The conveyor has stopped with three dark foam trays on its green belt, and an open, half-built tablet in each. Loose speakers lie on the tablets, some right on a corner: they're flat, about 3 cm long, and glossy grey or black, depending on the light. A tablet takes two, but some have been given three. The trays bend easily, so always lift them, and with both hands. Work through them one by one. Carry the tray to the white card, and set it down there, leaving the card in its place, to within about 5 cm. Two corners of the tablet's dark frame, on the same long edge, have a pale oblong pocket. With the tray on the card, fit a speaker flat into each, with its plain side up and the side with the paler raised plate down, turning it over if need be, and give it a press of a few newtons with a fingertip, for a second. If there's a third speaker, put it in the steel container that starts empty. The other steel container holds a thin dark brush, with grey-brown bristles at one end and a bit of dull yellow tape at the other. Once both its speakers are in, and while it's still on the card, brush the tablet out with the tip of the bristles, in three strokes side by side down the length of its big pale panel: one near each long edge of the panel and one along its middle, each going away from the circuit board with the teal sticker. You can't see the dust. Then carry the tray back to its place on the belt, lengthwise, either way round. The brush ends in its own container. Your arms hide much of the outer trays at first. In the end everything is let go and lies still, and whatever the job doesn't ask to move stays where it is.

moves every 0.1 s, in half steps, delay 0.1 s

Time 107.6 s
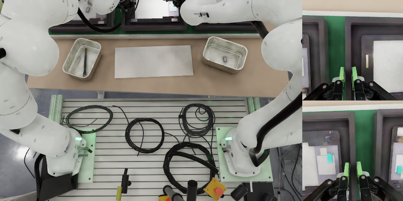C572 R539731443498595530600501503011e594619330 L467731441499595530600500502011e419619325

R502506502 L498504502
R502506500 L498504502
R502504502
hold
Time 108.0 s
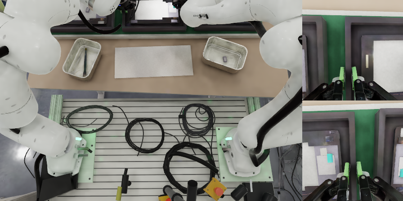C572 R539731443499595530600500503011e594620331 L467732441499595531600500502011e419620326

hold
hold
R502498502500500498514 L498496502500500500514
R502496500500500498513 L498494500500500500512
R498470500500500500513 L494468500500500500512
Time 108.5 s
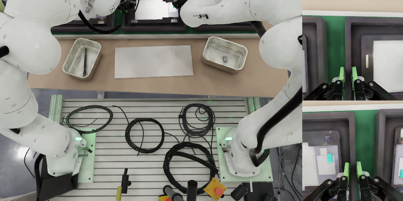C572 R540731443500595531600499503019e594620331 L466731441499595531600500502018e418619325

R488446497500500500505 L490446497498500500505
R448452493502500500500 L450452495
R408476491 L414478494
R378502494504502500500 L386502494
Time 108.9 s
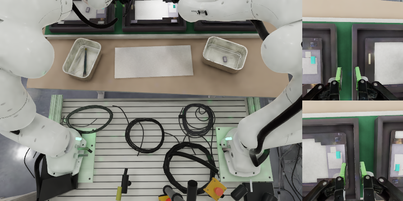C572 R530722442499595533600500503024e591619329 L456722441498595530600501502024e415616321

R382500502506504500500 L386500494
R382496502508502500500 L386498494
R380498498506500500500 L386500494
R380498498504502498500 L386502496500504498500
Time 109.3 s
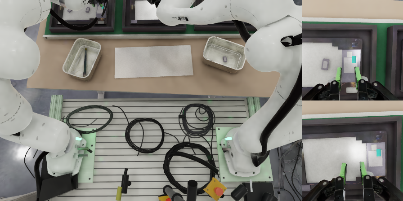C572 R505722442499593537600500502024e581626334 L431722441499595530600501502024e408614316

R380498500506502498500 L388500496
R380498500506502500500 L384498496
R380500500506502500500 L386498494
R382498500504502500500 L388500496
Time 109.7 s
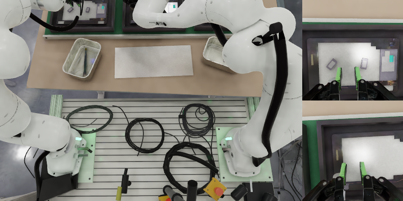C572 R480722441499591541600500502024e568636338 L406721441499595531600500501024e403612314

R380498500506502498500 L390500496
R396502501 L406504499
R410508501 L420508500
R440506503 L450510501
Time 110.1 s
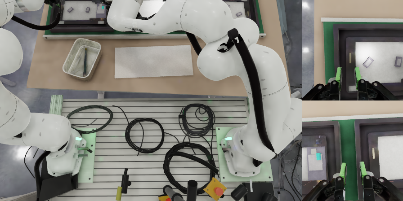C572 R458722440500590544600499501024e555651340 L384722440499595531600500501024e399612314

R458506502 L466510502
R482502499 L490504501
R494502498
L504502502
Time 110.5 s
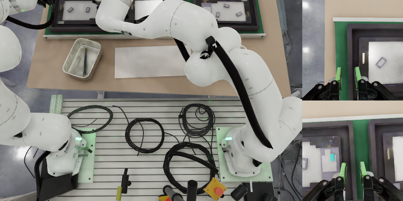C572 R453722441501590544600499500024e549660341 L379723440500595530600500501024e398613315

L504502502
R498502496 L504502502
R498502498
hold
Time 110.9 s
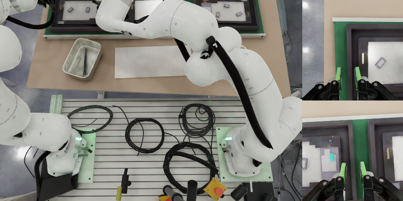C572 R453723441501590544600499501024e550660341 L380723440500595530600500501024e398613315

hold
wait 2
R498514498 L500516498
R498524498 L502528498
R498528500 L502532500
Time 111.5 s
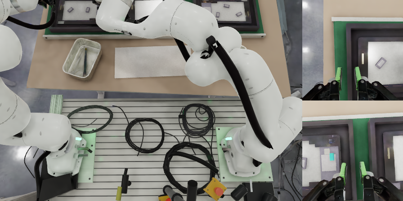C572 R453725440500590543600499501024e550660341 L380726440500595530600500501024e398613316

R500520504 L502522500
R502514502 L500514498
R500514502 L500514498
R500514502 L500516500
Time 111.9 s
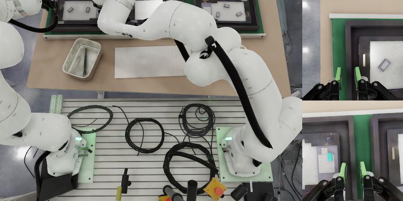C572 R453729440500590543600499501024e549661341 L380730440500595530600500501024e398614318

R500512502 L502516500
R500512502502498500500 L502514498
R500508502 L500508498
R502504502
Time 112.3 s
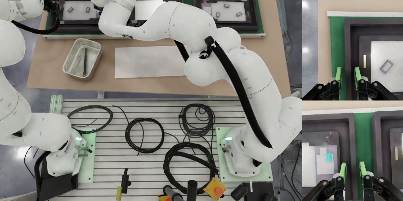C572 R453731440499590543600500502024e549661341 L381732440500595530600500501024e399615320

hold
hold
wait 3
R500500500500502500476 L500500500500500500476
R500500500500502500476 L500500498500500500476
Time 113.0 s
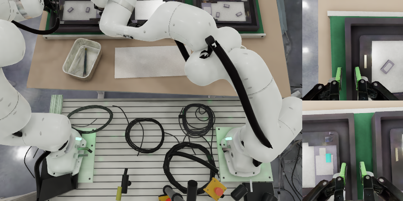C572 R453731441500590544600500502021e550661341 L380732440500595530600500501021e398615320

R500498500500500500479 L500498498500500500478
R500496500500500500488 L500498498500500500487
R500482500500500500489 L500482500500500500488
R500466502500500500489 L500468500500500500488
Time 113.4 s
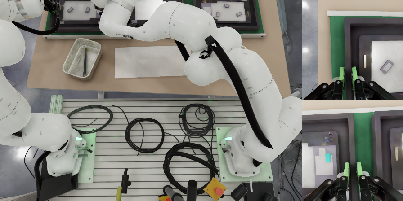C572 R453731440500590544600500501011e550659341 L381732440500595531600500501012e399614318

R517440489500500500489 L515442489
R531430476 L529430475
R562446455 L567444449
R550478463 L548478462
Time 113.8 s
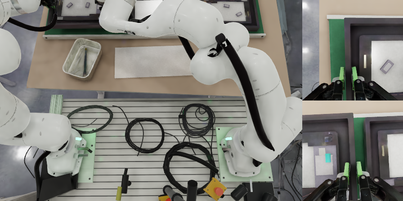C572 R459717436501590544600499501011e555648338 L387719436500595531600499501012e399611310

R563498451 L562496453
R577498442 L579496446
R610492420 L608490421
R612494416 L612494418
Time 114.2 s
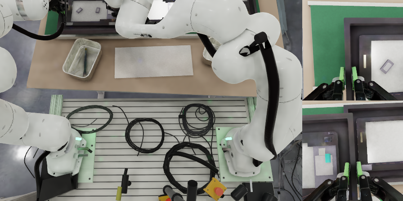C572 R476717424501590543600498501011e568630329 L404718423500595530600499500012e401609298

R602502423 L602500425
R600500425 L602500429
R604496423 L604496425
R604496421 L604496423
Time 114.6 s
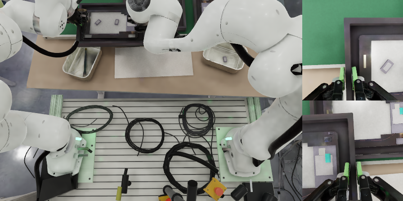C572 R498717409501590544600499501011e583615313 L425718408500595531600499500012e402608285

R602500421 L604498425
R602500423 L604498425
R602498423 L604498425
R600504423 L600504427
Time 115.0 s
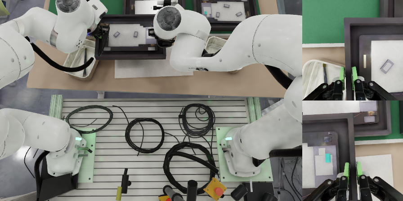C572 R519717393500590544600499501011e597608295 L447718392500595531600500500012e403608275

R598512425 L600512429
R581544438 L583544442
R567568449 L568570453
R533578476 L537580478
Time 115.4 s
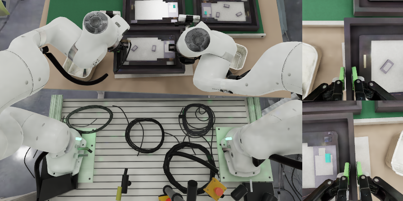C572 R537725379500590543600499501011e606607283 L465727378500595530600500500012e406609274

R512566493 L514570497
R496540506 L498540508
R498524504 L500524504
R500506504 L502506504
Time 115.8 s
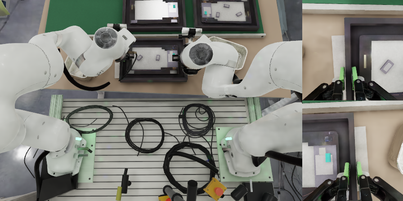C572 R539736378500590543600500502011e602607286 L466737377500595530600500500012e410608282

R498504502 L502502502
hold
hold
L502498504
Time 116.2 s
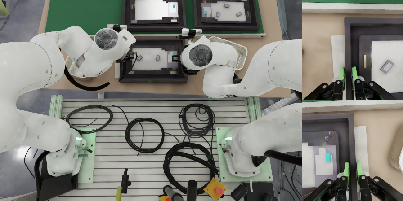C572 R539736378500590544600500502011e602607287 L466738377500595530600500500012e410608283

L502498504
hold
hold
hold
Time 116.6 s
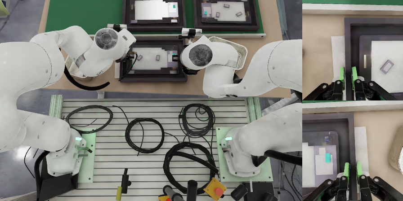C572 R539736378500590544600500501011e602607287 L466738378500595531600500501012e410608283

R500498500500500500514 L502494500500500500514
R500496500500500500513 L502490500500500500512
R496472500500500500513 L492458500500500500512
R496448498500500500505 L478434497498502502505
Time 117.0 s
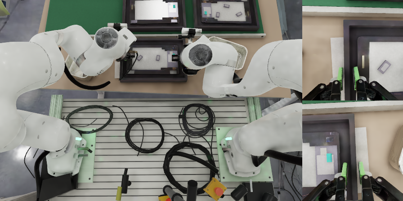C572 R538735379499590544600500501024e602607287 L467735379500595531600499501024e408608280

R466450498482506501500 L438420499492500502500
R434472499464512504500 L408428501486500501500
R398494505448514503500 L388436506484500499500
R391498510448516503500 L392436504486500499500
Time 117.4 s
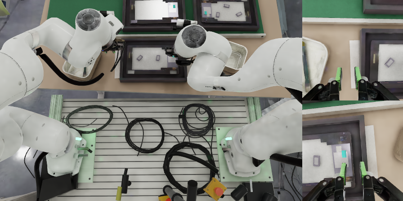C572 R526727379500597525600502493024e601608291 L450718381499597525600500502024e401610267

R406500503454514502500 L408442499488502499500
R422500502464512500500 L420450502488502499500
R450506497482506499500 L446470499492502500500
R466510494494500500500 L464480500494500500500
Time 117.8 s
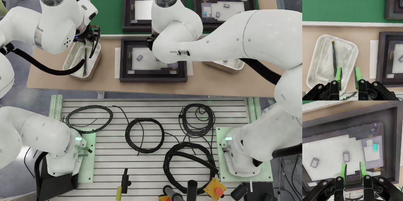C572 R509728380500600500599500484024e590610305 L433708382500598519600500502024e395612260

R488508491 L486494495
L494500496
R504500502 L500504494
L500504494
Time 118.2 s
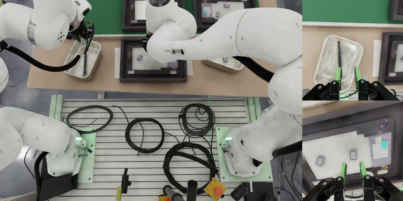C572 R508729379500600500599500485024e587611307 L431707382500598518600500503024e395612260

L500504496
L500504496
L500502496
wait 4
R500514502
R500524506
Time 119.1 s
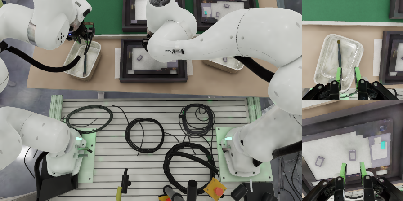C572 R508729379500600500599500485024e587611307 L431707381500598517600500502024e394612260

R500530508
R500524508
R500516504
R500514504
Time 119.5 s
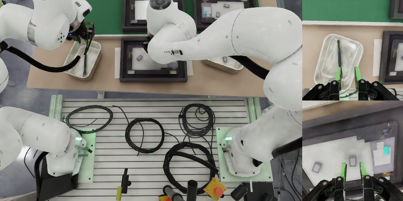C572 R508734380500600500599500485024e586612309 L431707381500598517600500502024e394612260

R500516504
R500516506
R500516504500502500500
R500508504
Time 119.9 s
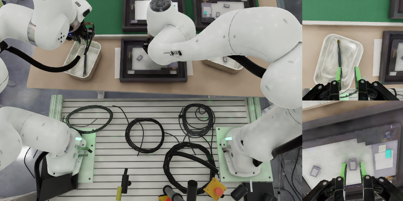C572 R508737380500600500599500484024e585613310 L431707381500598517600500502024e394612260

R498504502
hold
hold
R498500502500500500476 L512498507496488496515
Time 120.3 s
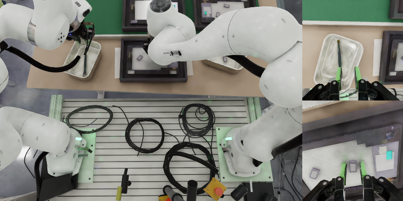C572 R508738380500600500599500484024e584613311 L431707381500598517600500502024e395612261

R498500502500500500476 L523496511495474490515
R500500500500500500479 L541492522487454481513
R500500500500500500485 L553490527483438473500
R500484500500500500485 L558486531480436469500
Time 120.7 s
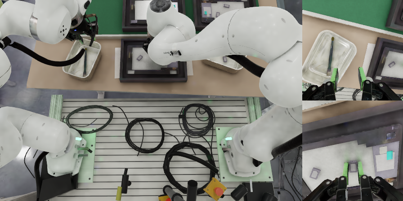C572 R508737381500600500599500484015e585613310 L438705384509599511593487535039e397610266

R500468500500500500485 L561486527480436469500
R500452508497500516490 L561488523478440467500
R497446514492498532490 L561488523478442465500
R499454524489498550490 L563488521476446461500
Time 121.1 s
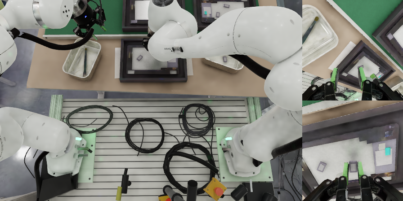C572 R507729383489599498598510484015e588611308 L451703389531595504562477575039e399608275

R495460522489498556490 L565486519476450459500
R491462522493498560490 L565486515474454457500
R491458520495498558490 L563488513474458455500
R491454520497498558490 L562488511477466451500
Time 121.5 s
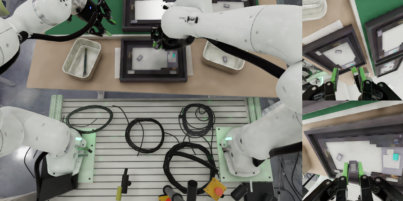C572 R506720388451587493587547483015e594610305 L464699392558581502525480595039e399608280

R491454518499498560490 L562488511479470449500
R491452516501500560490 L560488507481476445500
R491450514503502560490 L560488505481482445500
R491446510507502558490 L556488501485488443500
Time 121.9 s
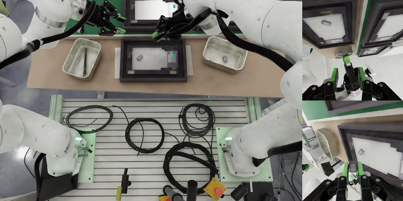C572 R504711392420559492560578483015e597609305 L477696393585553504501491600039e399608287

R494444508511502559490 L554488503487494443500
R494444504513502557490 L552488499491498441500
R494444502515502557490 L550490499493502442500
R496452500518500549490 L548494498496502456500
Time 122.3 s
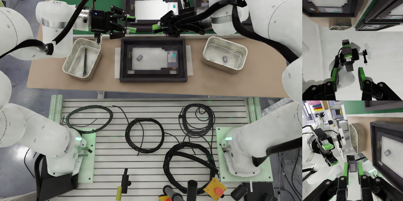C572 R502699393403523497523597490015e598609307 L488692392599513503497500600039e402608297

R496458498518500543490 L548498500500504470500
R496468498513502529490 L544496502501502486500
R498478498507502518490 L536500504
R500488498504500506490 L518504503
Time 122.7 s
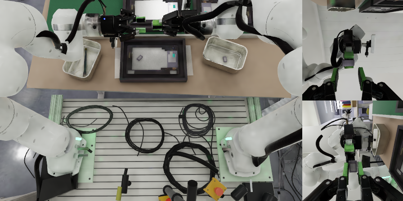C572 R501693392400501498501600499015e598610310 L497692392600499501499500600039e406610306

R502492500 L506502502
L498504502
L500504500
hold
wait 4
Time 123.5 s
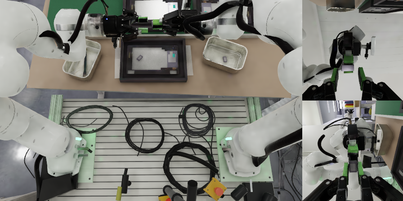C572 R502692392400500498500600500015e598610310 L498692392600500502498500600039e407610306

hold
L506500500
L512498501
L516498503
L516498503
L516498503
L514498501
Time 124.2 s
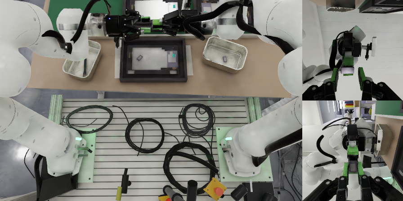C572 R502692392400500498500600500015e598610310 L501692392600500501499500600039e408610307

L508498500
hold
hold
hold
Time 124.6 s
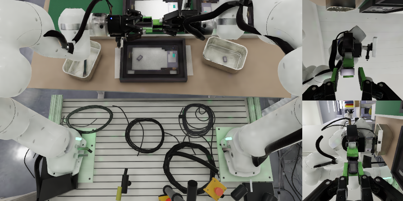C572 R502692392400500498500600500015e598610310 L502691392600500501499500600039e408610307

L500500502500500500461
L500500500500500500461
L500500500500500500463
L500500502500498500472
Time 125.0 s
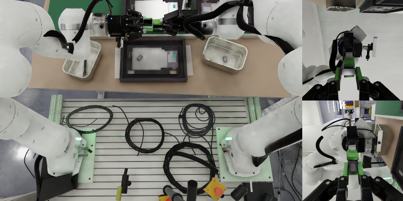C572 R502692392400500498500600500015e598610310 L502691392600500501499500600028e408610307

L500500502500498500472
L500500502500498500472
hold
hold
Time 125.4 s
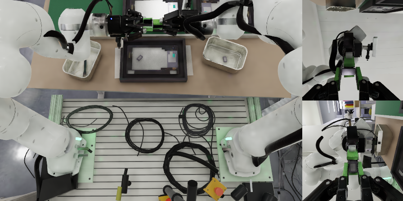C572 R502692392400500498500600500015e598610310 L502691392600500502498500600028e408610306

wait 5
R502500498500500500514 L498500502
R504500498500500500512 L494500502
R530502500500502494512 L480506499501500510490
R558504509499504488500 L471512488505504518490
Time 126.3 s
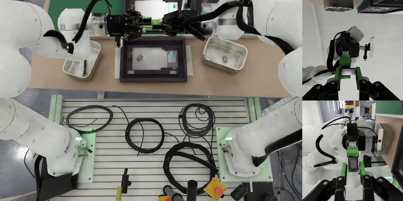C572 R503692391400501498501600500027e599610307 L500692393600502503497499600028e407610304

R577508514496508466500 L469522482512506539490
R573514512495508446500 L477532477515510553490
R570514510497508436500 L483536473519514559490
R572512506497508440500 L483536471521518557490
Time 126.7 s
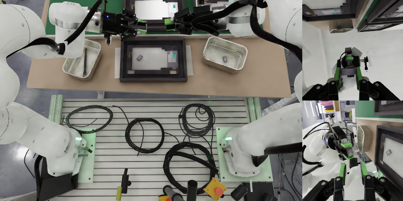C572 R517694393406534502534594498027e605608296 L495698390594535500504488599028e404608297

R582526508497506440500 L477544471523524555490
R584522506499504438500 L480540469525528555490
R588516501499504438500 L478542467525532553490
R590516499501504438500 L474542465527536551490
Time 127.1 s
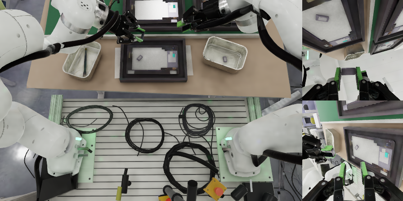C572 R533699393429571504571571496027e608607284 L491706385572569496530475592028e403608291

R598520493505502438500 L472544461526542547490
R603520489507502438500 L472544459526546547490
R609520482509502440500 L472544455526552545490
R611520476511500440500 L470542454526554543490
